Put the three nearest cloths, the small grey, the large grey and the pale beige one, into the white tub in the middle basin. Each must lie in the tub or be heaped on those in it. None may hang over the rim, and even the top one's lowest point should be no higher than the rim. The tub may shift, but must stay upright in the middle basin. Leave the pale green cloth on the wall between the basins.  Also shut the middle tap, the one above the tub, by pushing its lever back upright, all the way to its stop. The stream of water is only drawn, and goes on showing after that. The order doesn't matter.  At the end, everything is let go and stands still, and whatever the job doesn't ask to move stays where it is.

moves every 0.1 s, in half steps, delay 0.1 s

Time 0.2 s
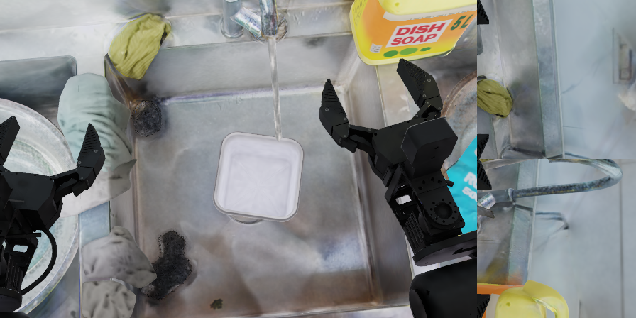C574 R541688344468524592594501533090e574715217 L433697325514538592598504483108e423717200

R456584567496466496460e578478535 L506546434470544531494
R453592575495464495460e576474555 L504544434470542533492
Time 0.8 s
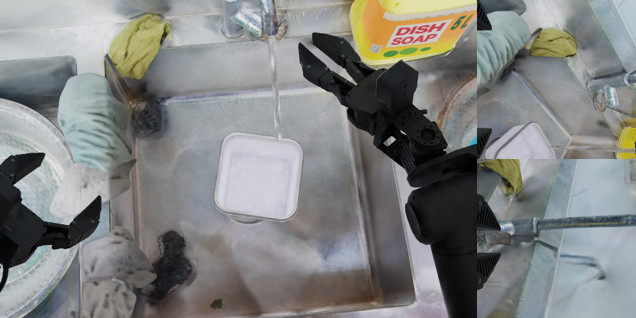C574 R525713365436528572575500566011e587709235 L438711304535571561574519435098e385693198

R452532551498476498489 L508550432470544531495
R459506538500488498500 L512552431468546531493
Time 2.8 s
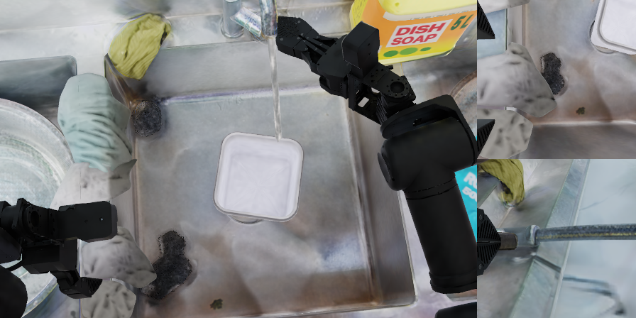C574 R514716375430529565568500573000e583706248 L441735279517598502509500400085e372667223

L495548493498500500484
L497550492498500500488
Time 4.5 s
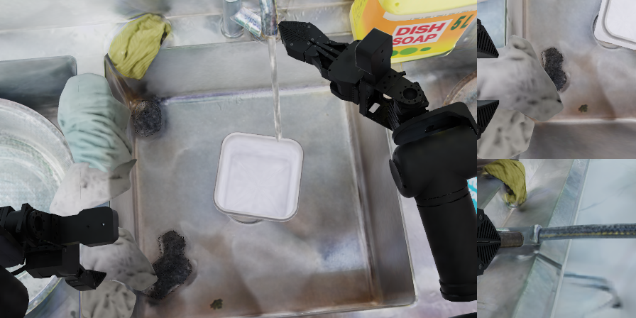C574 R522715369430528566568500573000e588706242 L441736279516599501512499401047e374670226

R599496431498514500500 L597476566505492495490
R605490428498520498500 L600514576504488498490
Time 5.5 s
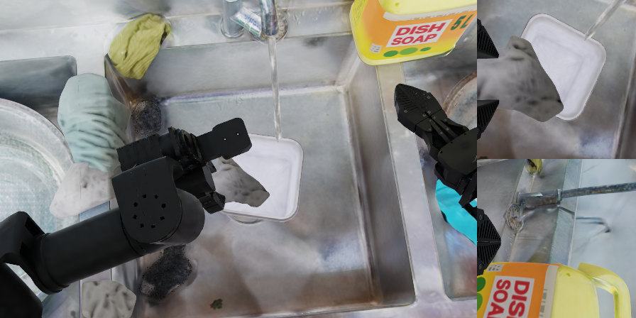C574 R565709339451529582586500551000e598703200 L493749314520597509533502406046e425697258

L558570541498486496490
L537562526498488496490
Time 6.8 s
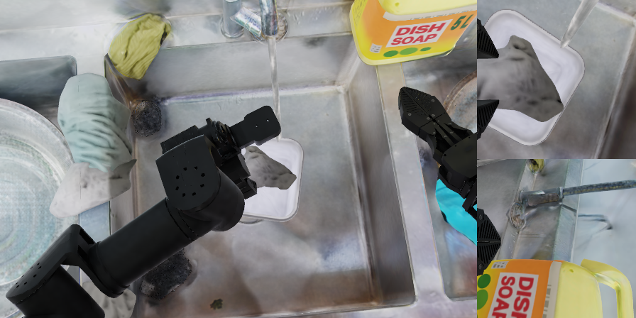C574 R565709339451529582586500551000e598703200 L502761320522597510540501408046e439702255

hold
L502532502
L505562505
L506600497
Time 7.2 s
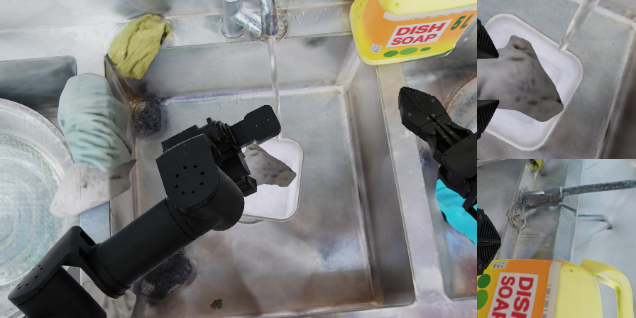C574 R565709339451529582586500551000e598703200 L503764321522597512540502408046e440703254

L508616497
L505608493
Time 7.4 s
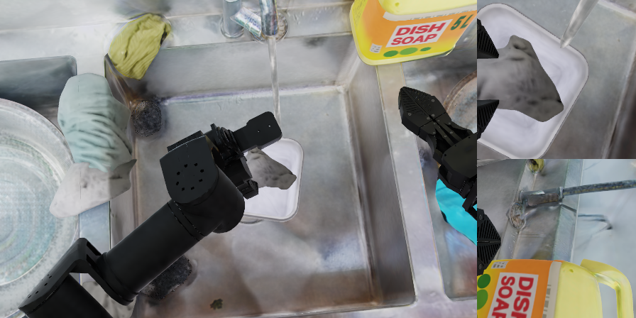C574 R565709339451529582586500551000e598703200 L504777322522597512539502408046e445706250

L503590492
L501572494e507496505
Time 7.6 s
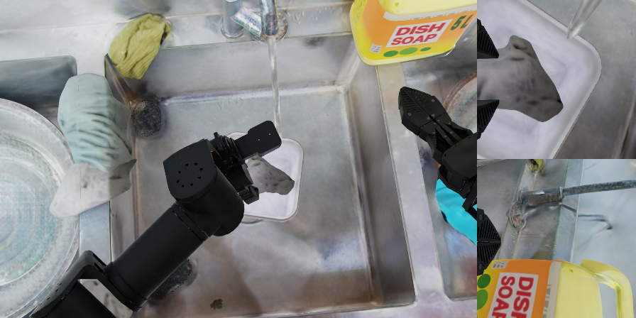C574 R565709339451529582586500551000e598703200 L504784322522597511540502408046e447707249

L499564492e501494510
L492534501502502504516
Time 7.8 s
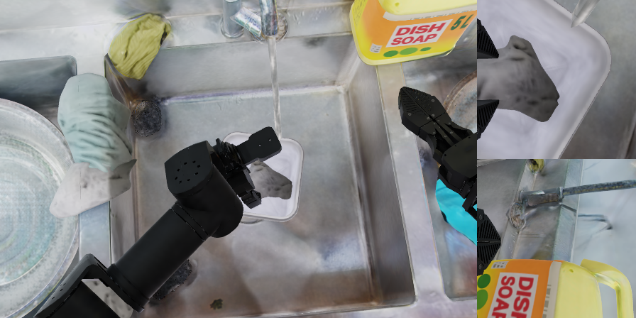C574 R565709339451529582586500551000e598703200 L505791321523597510540500408046e448707249

L494514501500502502516
L500504498500500500514
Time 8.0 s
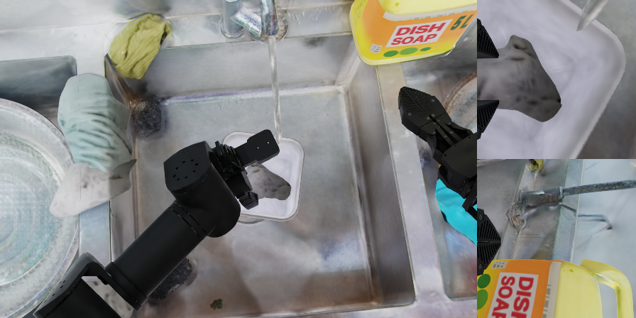C574 R565709339451529582586500551000e598703200 L504794321522597510540501408050e448706250

L500502498500500500507
hold
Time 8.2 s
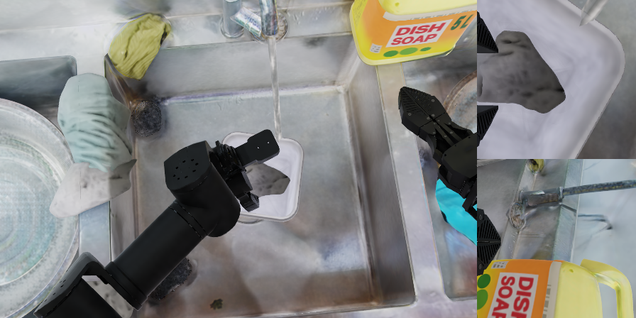C574 R565709339451529582586500551000e598703200 L504794322522597511540501408060e448706250

L500504496
L500504498
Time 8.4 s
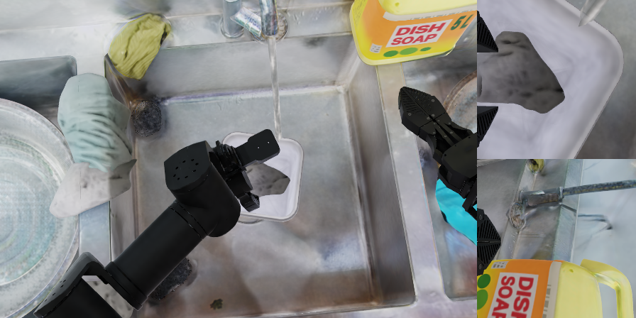C574 R565709339451529582586500551000e598703200 L504794322522597511540501408060e448706250

hold
hold
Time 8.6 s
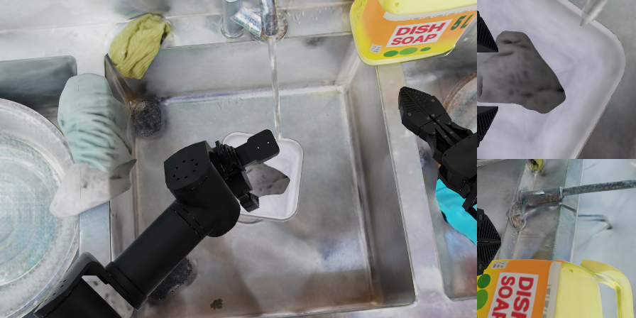C574 R565709339451529582586500551000e598703200 L504794321522597510540501408060e448706250

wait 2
L496472498
L489442495
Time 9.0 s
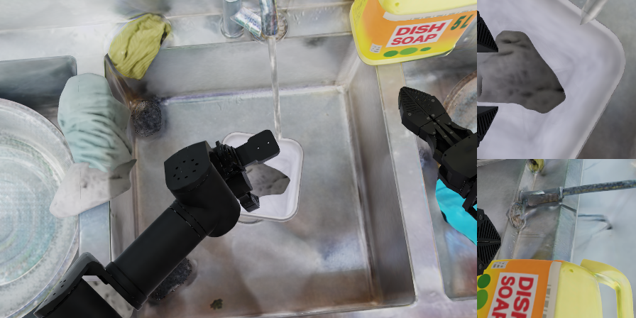C574 R565709339451529582586500551000e598703200 L504793321522597510540501408060e447706250

L482404498
L478378499
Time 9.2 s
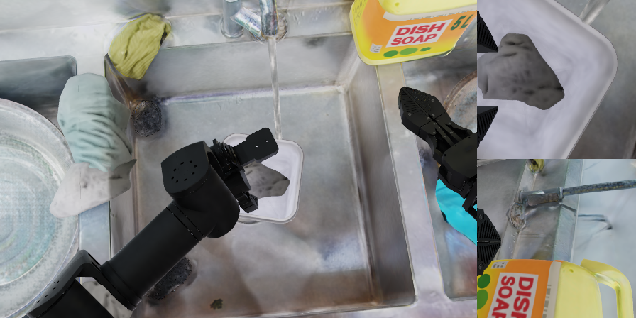C574 R565709339451529582586500551000e598703200 L502785319522597508540499408060e442706250

L474364495e429466536
L470364484e425458540
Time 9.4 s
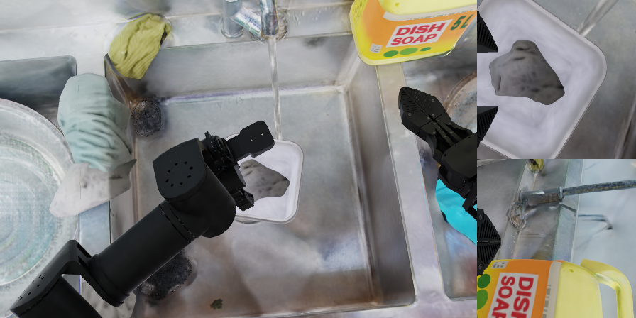C574 R565709339451529582586500551000e598703200 L500772318522597509540499409060e436703253

L454382460508508497500
L449398438511512491500
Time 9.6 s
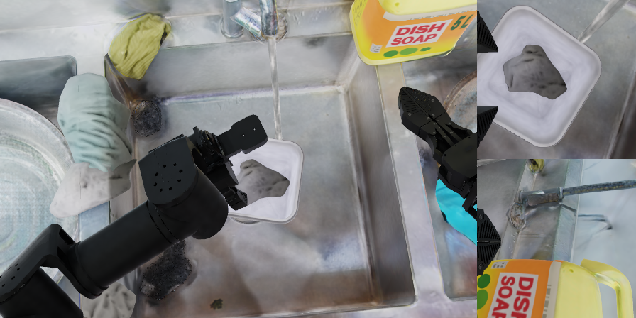C574 R565709339451529582586500551000e598703200 L497762315523597509540500408060e429701255

L436428410510514487508
L440444392508514485508
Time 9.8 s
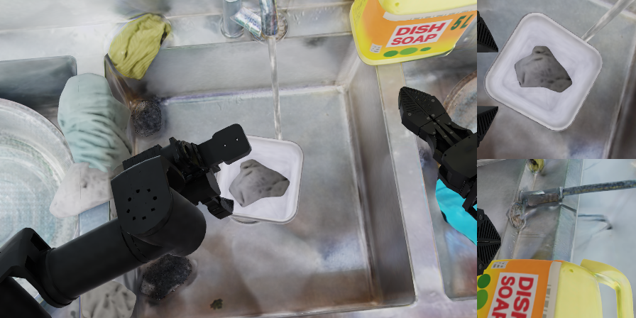C574 R565709339451529582586500551000e598703200 L489751306528595512534502406061e416701249

L433452387505514489510
L434452390505514493507
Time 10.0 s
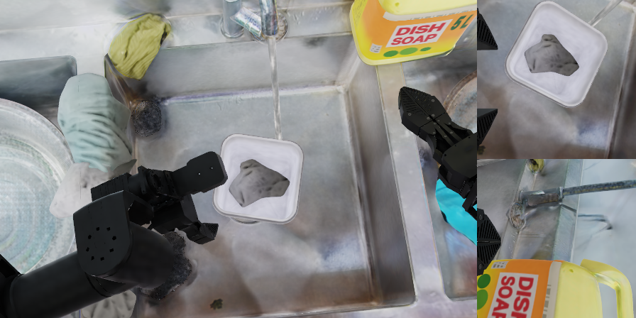C574 R565709339451529582586500551000e598703200 L482747295532594513530503405067e405700240

L432454389500514502508
L432454389497514512505
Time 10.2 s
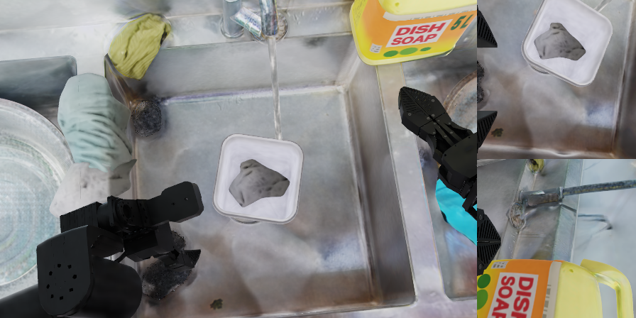C574 R565709339451529582586500551000e598703200 L475742284533594511526503403071e396698233

L428458395496514514507
L417466386492516515506
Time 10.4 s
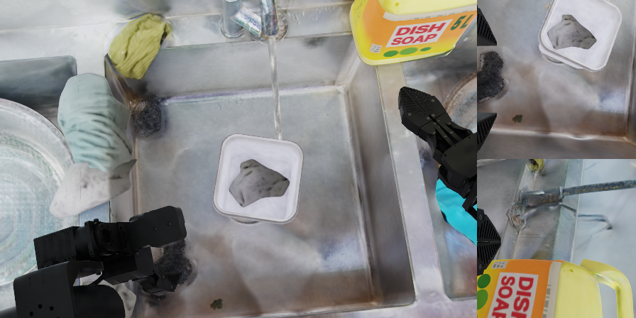C574 R565709339451529582586500551000e598703200 L468738274529595509521503402075e389693228

L397474415494514515508
L386484442494514515506
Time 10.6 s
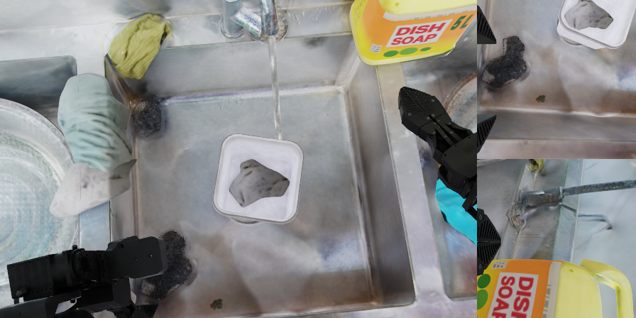C574 R565709339451529582586500551000e598703200 L460736266525597505516501401078e384689222

L396492474497508512506
L413496490499506510500
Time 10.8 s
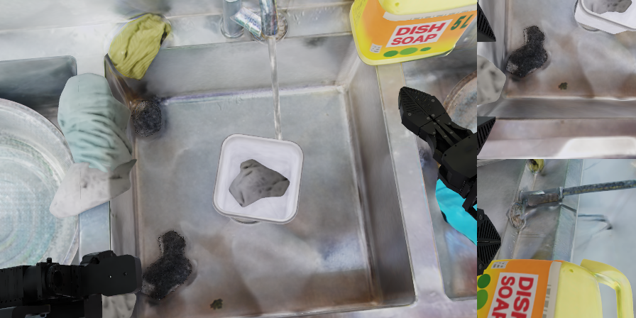C574 R565709339451529582586500551000e598703200 L448735260520598501510499401082e376680210

L448498500501502506500
L477498503e491480489
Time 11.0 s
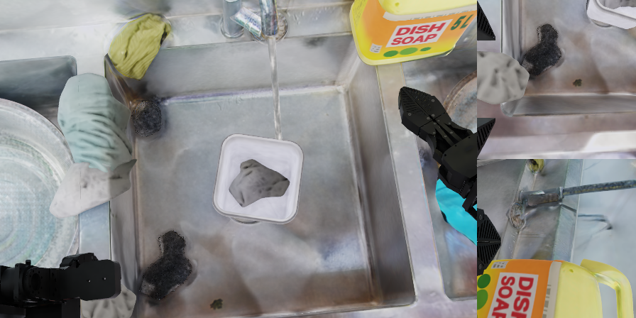C574 R565709339451529582586500551000e598703200 L442734260517598501509500400084e374676205

Le496490504
L498498504
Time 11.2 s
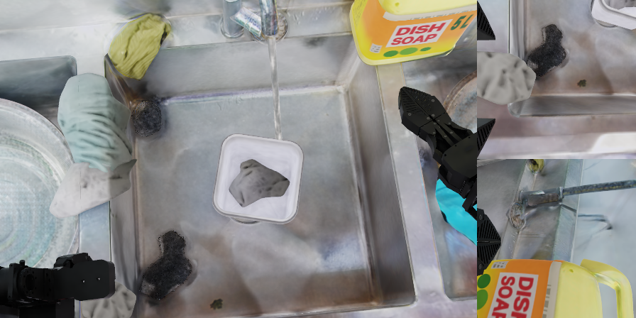C574 R565709339451529582586500551000e598703200 L442735259518598501509499400084e374675204

L500498504
hold
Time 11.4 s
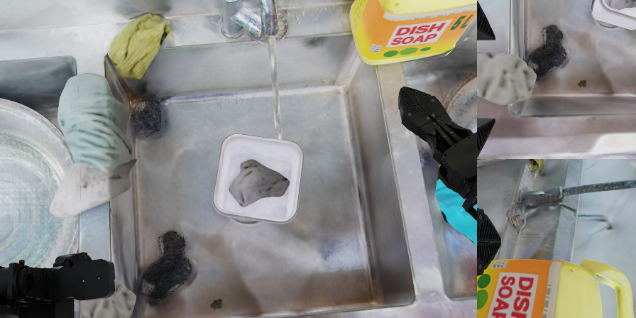C574 R565709339451529582586500551000e598703200 L441735260517598501509499400084e373675204

hold
hold
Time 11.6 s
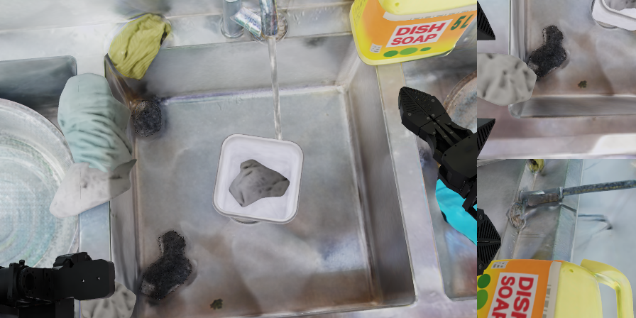C574 R565709339451529582586500551000e598703200 L441735260517598501509500400084e373675204

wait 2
L502518500500500500492
L502536500500500500492
L502546498498500500485
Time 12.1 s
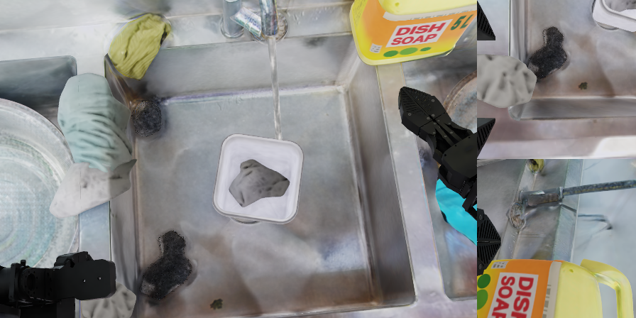C574 R565709339451529582586500551000e598703200 L442737261517598502509501400080e374676204

L501548494498500500488
L500530496498500500460
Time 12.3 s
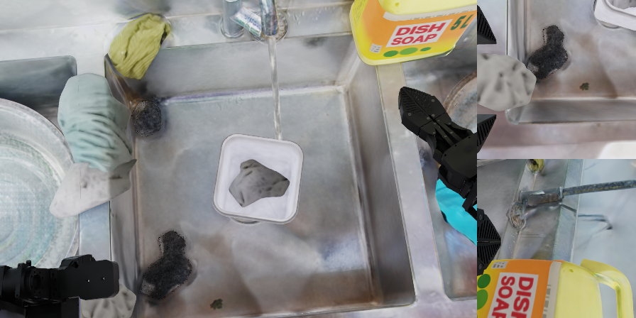C574 R565709339451529582586500551000e598703200 L442742261517598502509501400072e375677203

L501514494498500500460
L500504498500500500460
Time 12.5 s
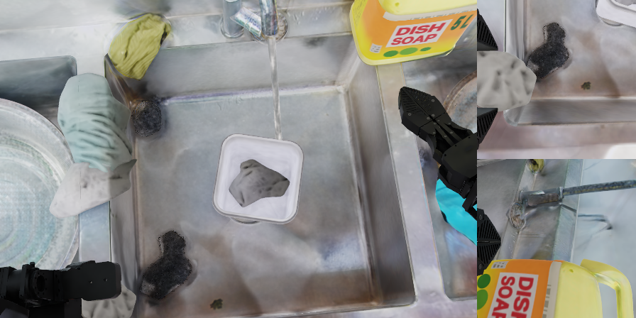C574 R565709339451529582586500551000e598703200 L442743260517599502509500400047e375677202

L500502500500500500460
L500502498500500500460
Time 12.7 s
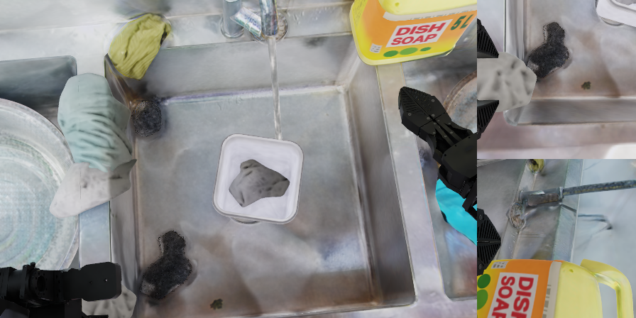C574 R565709339451529582586500551000e598703200 L442743260517599502509500400046e375677202

L500502498500500500460
L502472500
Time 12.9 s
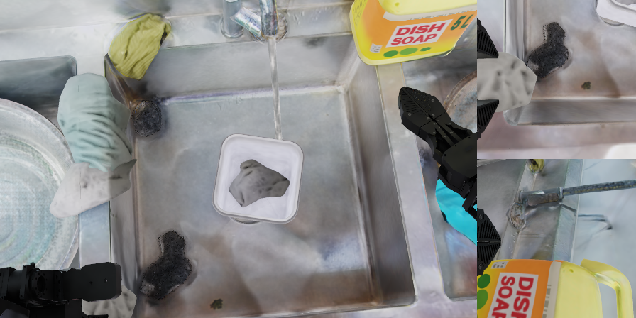C574 R565709339451529582586500551000e598703200 L442744260517599502509500400046e375677202

L502444500
L528434534502498500490
